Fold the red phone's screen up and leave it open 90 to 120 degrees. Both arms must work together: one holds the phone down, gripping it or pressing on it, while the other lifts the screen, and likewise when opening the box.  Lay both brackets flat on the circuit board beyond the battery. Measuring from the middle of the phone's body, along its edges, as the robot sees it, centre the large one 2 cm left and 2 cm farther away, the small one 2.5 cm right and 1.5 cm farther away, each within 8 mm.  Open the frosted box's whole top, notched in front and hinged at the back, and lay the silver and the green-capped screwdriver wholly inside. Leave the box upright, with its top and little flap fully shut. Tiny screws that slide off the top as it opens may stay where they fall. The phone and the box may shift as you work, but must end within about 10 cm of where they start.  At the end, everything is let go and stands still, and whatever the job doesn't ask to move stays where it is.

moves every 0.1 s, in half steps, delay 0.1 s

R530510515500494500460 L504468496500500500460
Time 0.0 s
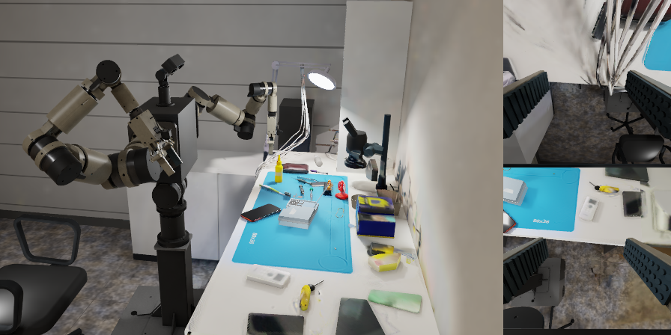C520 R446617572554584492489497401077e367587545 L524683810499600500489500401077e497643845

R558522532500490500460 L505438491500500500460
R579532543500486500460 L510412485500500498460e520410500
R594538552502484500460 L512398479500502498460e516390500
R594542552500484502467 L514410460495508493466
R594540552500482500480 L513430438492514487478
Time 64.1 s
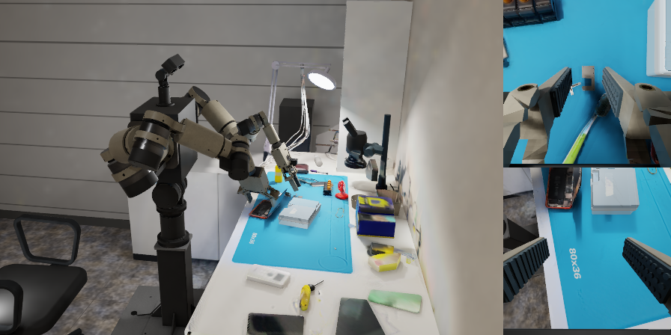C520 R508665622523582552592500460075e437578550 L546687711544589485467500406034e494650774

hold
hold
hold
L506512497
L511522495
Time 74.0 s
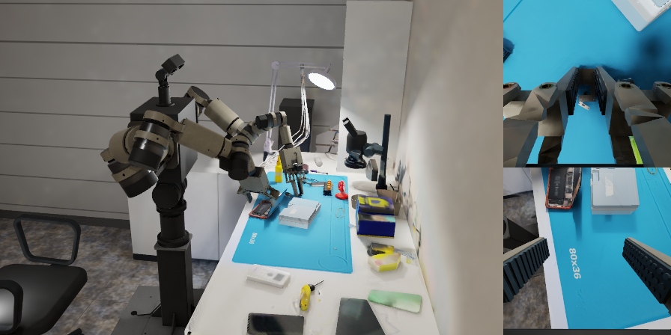C520 R508665622523582552592500460075e437578550 L548692709521590461411500454018e501648789

L491468495500510496490
L485476494500514496490
L481484492500516496490
L475492489499518494490
L470498487499520494490
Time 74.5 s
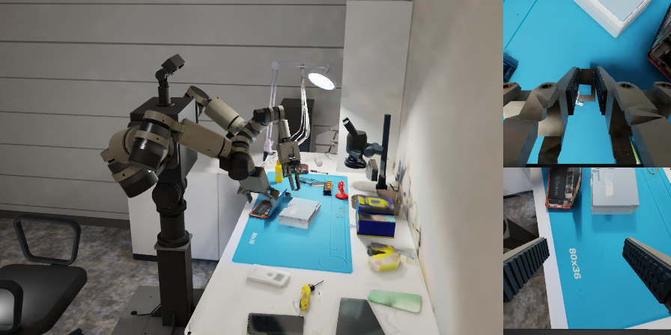C520 R508665622523582552592500460075e437578550 L543686707519589458406504467018e501647790

L467502490499520494490
L467500490499520494490
L468500487499520494490
L468502487499520494490
L467502490499522494490e491522495
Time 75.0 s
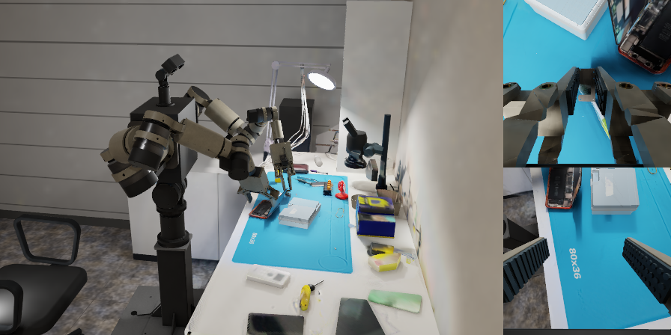C520 R508665622523582552592500460075e437578550 L534687704515588454401510486018e501650791

L466500488499522494490e489522493
L468500484497520494490
L472502483497520494490
L474504481499520494490
L475502479499520494490
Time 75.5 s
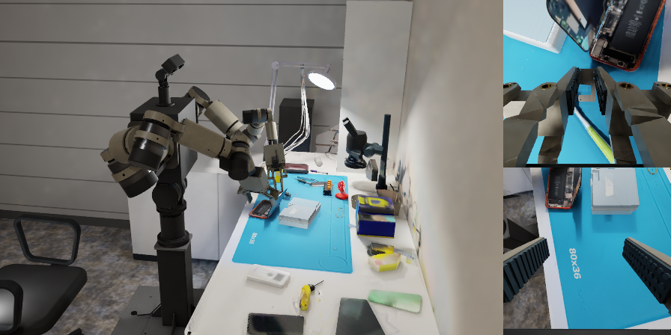C520 R508665622523582552592500460075e437578550 L526687699511586451402516507018e499653789

L479502474499520494490
L483504472499520494490e489504477
L484504470499520494490e489504475
L484504468499520494490
L486504467499520494490
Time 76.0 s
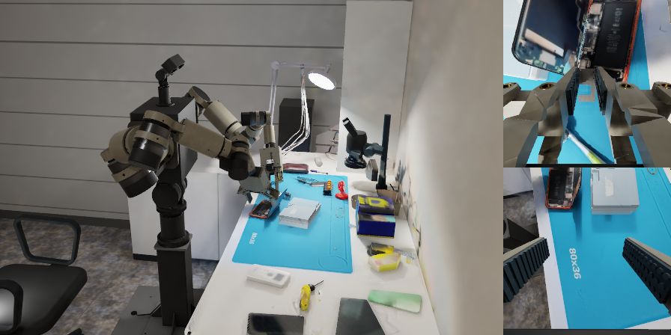C520 R508665622523582552592500460075e437578550 L521688691506586449406522526018e497653784

L486504467499520494490
L486504465499516494490
L488504465500512496490
L490504469500510498490
L492502469500506498490
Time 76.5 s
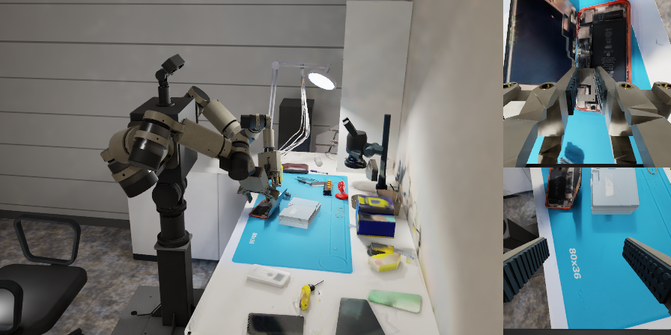C520 R508665622523582552592500460075e437578550 L517690682502585448412526539018e496650778

L493506477
L496510486500504498490
L499510492
L500508496
L500506498
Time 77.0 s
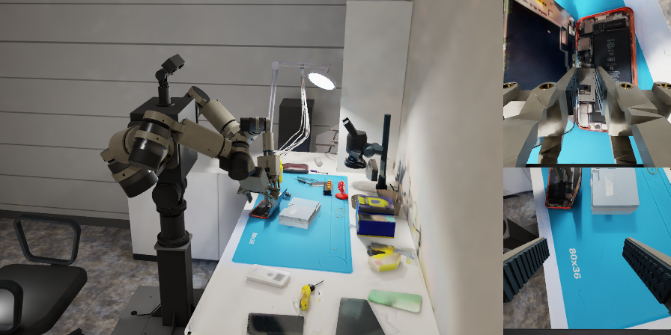C520 R508665622523582552592500460075e437578550 L517691678501585448413527542018e495649775

L500502500
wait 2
L500500502
L500500504
L500500504
hold
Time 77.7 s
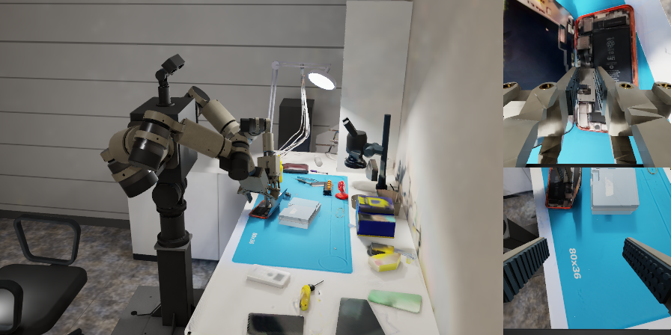C520 R508665622523582552592500460075e437578550 L517692679501585448413527542018e495649776

L500500502500498502514
L500500502500498502508
L500500500500500500506
hold
hold
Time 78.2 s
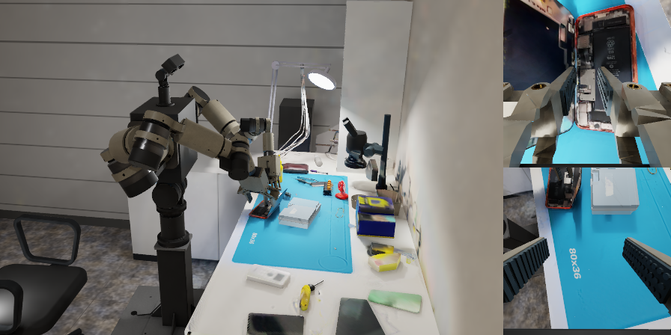C520 R508665622523582552592500460075e437578550 L517692679501585448413527541024e495649776

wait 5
L500494504
L500490504
L504474518
L508458533500498502500
L523466558501484510500
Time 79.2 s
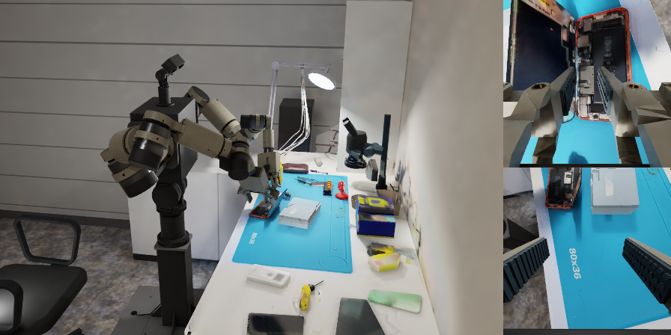C520 R508665622523582552592500460075e437578550 L517687683501585448413526541024e497648779

L533478577504472516500
L543492582506470517507
L551498581506470519507
L559504574504474516505
L562508567503480512500
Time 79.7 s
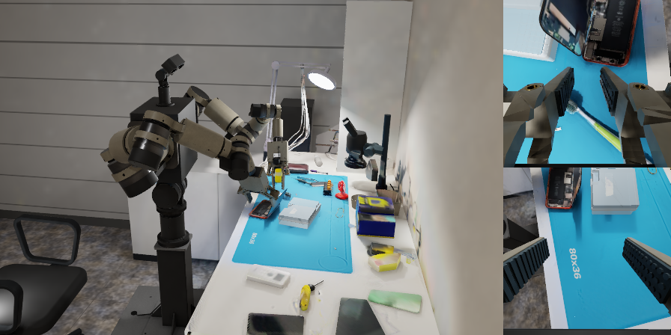C520 R508665622523582552592500460075e437578550 L530685704500588452402509517030e501647789

L562510567503482510500
L564510567503482510500
L552510554503486510500
L539506540501488508500
L518502520500494502500
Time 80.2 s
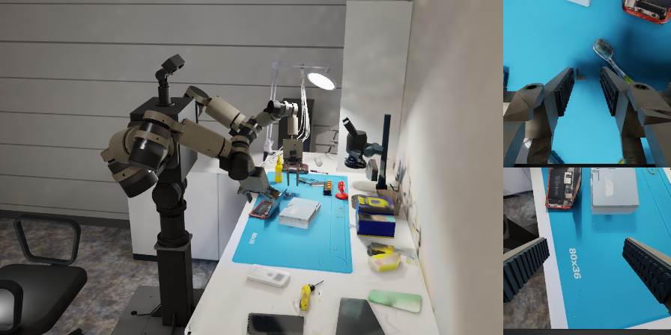C520 R508665622523582552592500460075e437578550 L544687720499589454400500503030e503644796

L505500506
hold
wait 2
L499510492
L498522486
L498526484
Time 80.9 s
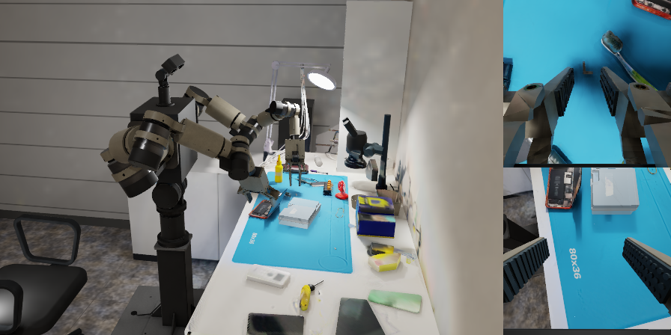C520 R508665622523582552592500460075e437578550 L545690719499589454400500502030e503644796

L498526482500498502500
L496520486
L499514492
L500508496
L500504498
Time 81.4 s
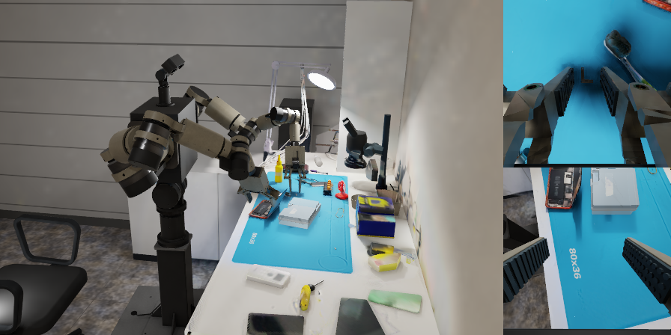C520 R508665622523582552592500460075e437578550 L545694716499589454400500501030e503646794

L500502500
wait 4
L500502500
hold
L500502500
hold
L500502500
L500502500
L500504500
hold
L500500500
hold
L500498500
L500498500
L502498500
L500500500500500500470
L500502500500500498470
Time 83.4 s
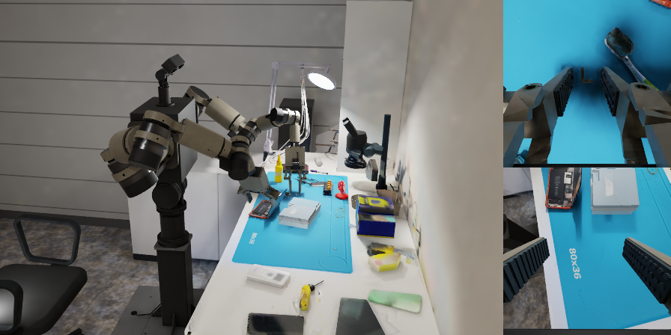C520 R508665622523582552592500460075e437578550 L545695716499589455400500501025e502646794

L500502500500500500481
L500500500500500500488
L500500500500502498488
L500502500500500500488
hold
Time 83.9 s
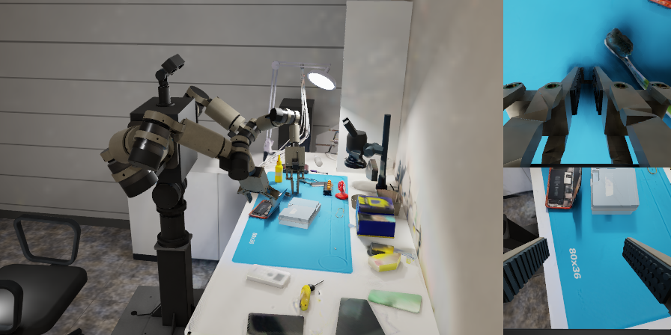C520 R508665622523582552592500460075e437578550 L545695716499589454400500502013e502646794

hold
L500498500
L500496500
L500494500
L500490500
L496480498
L494472497500502498490
L489474491498506496490
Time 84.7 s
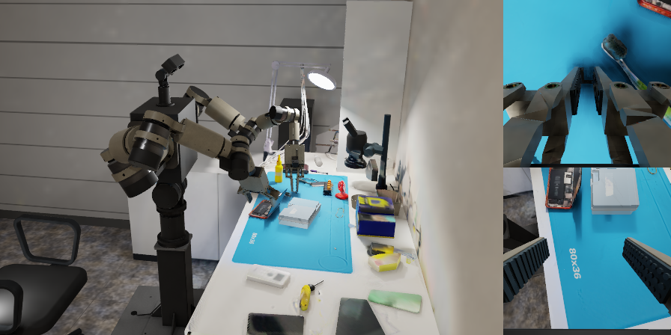C520 R508665622523582552592500460075e437578550 L544691716499589455400500502013e503646794

L482476486498506496490
L470484481497508494490
L461492474495510493490
L456498471493510495490
L452500469493510493490
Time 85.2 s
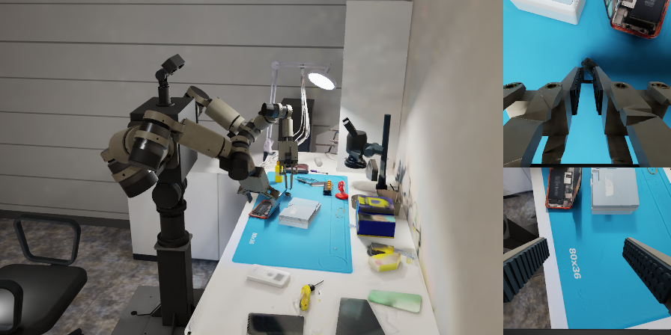C520 R508665622523582552592500460075e437578550 L535687710500587451401506510013e502648793

L454500467495512493490
L458502467495512494490
L461502462495512493490
L465504458495510493490
L471504453495510493490
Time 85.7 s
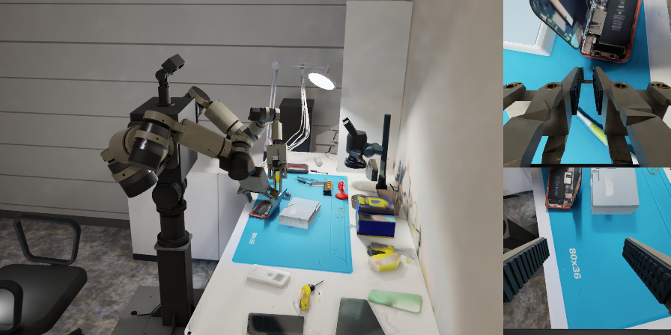C520 R508665622523582552592500460075e437578550 L524688700501585447403513520013e499654790

L474506451495510493490
L476504450495510494490
L478504450495510494490
L480502452495508494490
L481502454498508496490
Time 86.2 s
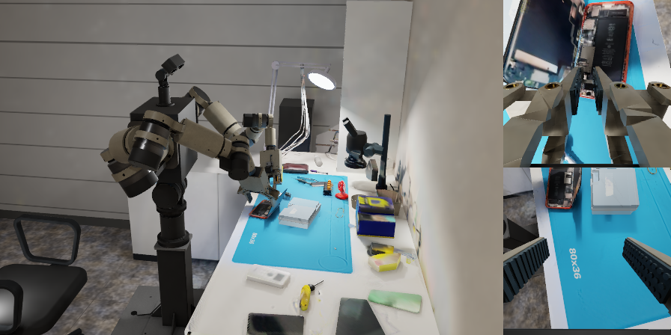C520 R508665622523582552592500460075e437578550 L518689686501582443406520527013e496655783

L481500454498508496490
L481500456498506496490
L483502460498506496490
L484502462498506496490
L489506473
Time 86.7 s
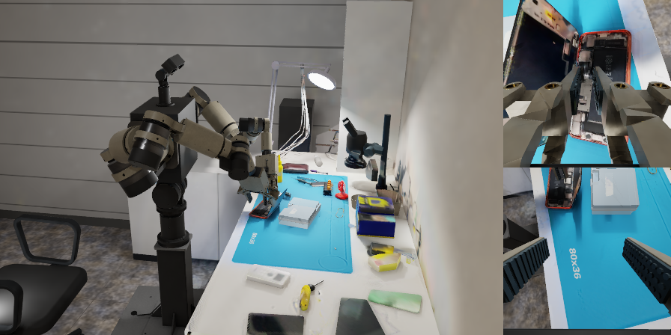C520 R508665622523582552592500460075e437578550 L513689674500581441408523532013e493653776

L494510485
L497510492
L498508496
hold
hold
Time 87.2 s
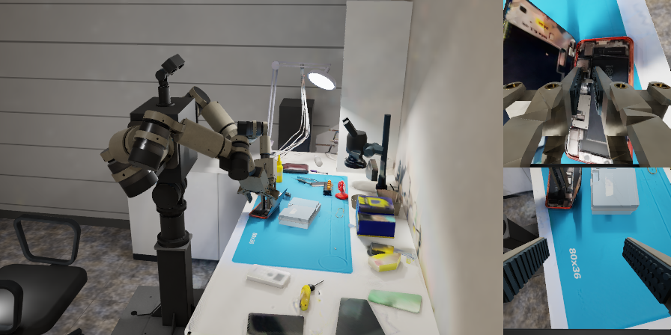C520 R508665622523582552592500460075e437578550 L513692672500581441408523532013e492653774

hold
hold
L500500500498500498514
L500500500498500498509
L500500500500500500506
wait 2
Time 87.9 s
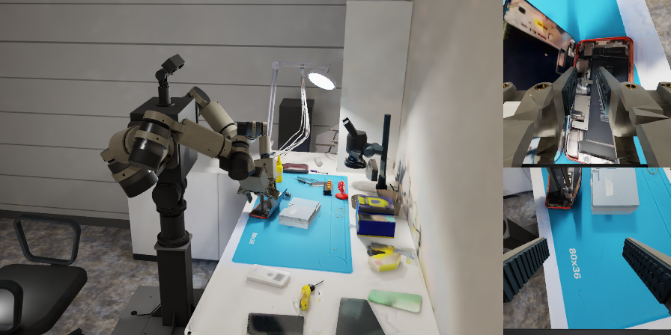C520 R508665622523582552592500460075e437578550 L513692672500581441409524532022e492654774

hold
hold
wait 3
L501490506
L499480512
L501454526
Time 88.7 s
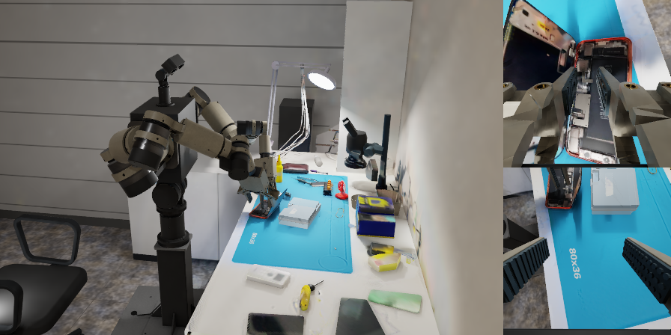C520 R508665622523582552592500460075e437578550 L512690673500581441409525533022e493653776

L502432538
L507434560500500502540
L509440583500500502540
L515444593500500498540
L515446597500500498525e530482573
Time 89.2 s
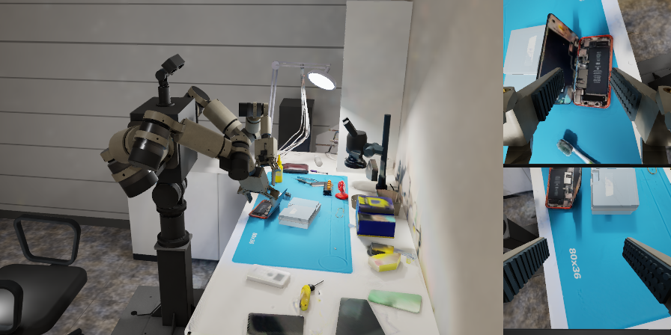C520 R508665622523582552592500460075e437578550 L514673692499581441409524533064e499649785

L513458579500498500512e523482562
L511470561
L505484530
L505496506
hold
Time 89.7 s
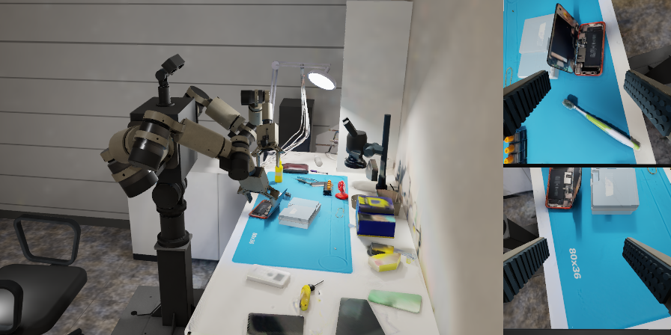C520 R508665622523582552592500460075e437578550 L516666705500581441408524533075e503646795

hold
hold
hold
hold
hold
